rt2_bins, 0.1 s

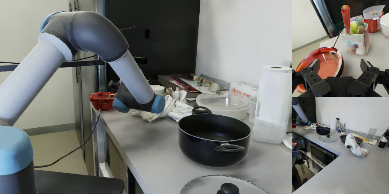R 837 211 108, 64 62 -45, 54 -78 -31, 85. Camera -318 -477 455, 87 41 -27, 43 -90 0

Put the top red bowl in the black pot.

0 128 128 128 128 128 128 0
